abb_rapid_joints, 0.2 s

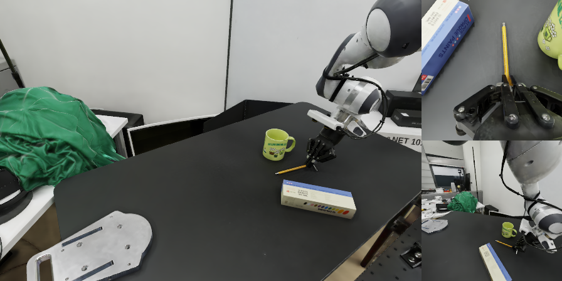R joints -24 70 -22 -80 56 114 35, 499 -314 19, 6 55 -83, 95 -30 -12, 7. Camera 127 387 588, 68 -47 -56, -55 -83 2
MoveAbsJ [-24.4,69.5,-21.7,-80.1,55.6,113.5,34.7], vmax, fine, tool0;
g_MoveTo 7.3;

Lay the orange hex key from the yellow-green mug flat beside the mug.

MoveAbsJ [-24.4,69.5,-21.8,-80.1,55.6,113.4,34.7], vmax, fine, tool0;
g_MoveTo 45.3;
